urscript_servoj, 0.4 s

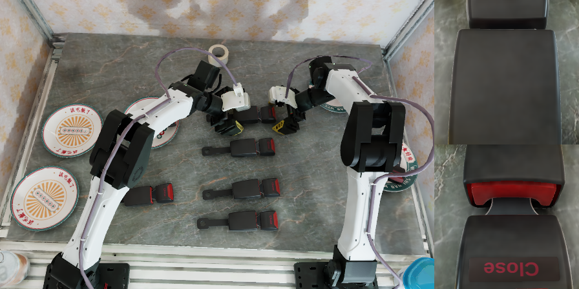R joints 0 142 110 -61 -43 -95, 459 -191 13, -3 69 -73, 100 5 0, 86. L joints -27 147 114 -24 39 46, 458 -79 13, 5 -75 -66, -100 -7 0, 80. Camera 3 8 839, 40 -2 -92, -1 -100 2
servoj([-0.0054, 2.4755, 1.9151, -1.0596, -0.7485, -1.6583]) # right
rq_move(23) # right
servoj([-0.4627, 2.5646, 1.9829, -0.4188, 0.6736, 0.7992]) # left
rq_move(37) # left

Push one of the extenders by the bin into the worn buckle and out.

servoj([0.0177, 2.4464, 1.9381, -1.0755, -0.8042, -1.6203]) # right
rq_move(22) # right
servoj([-0.4723, 2.5455, 2.0154, -0.4596, 0.7053, 0.8106]) # left
rq_move(36) # left
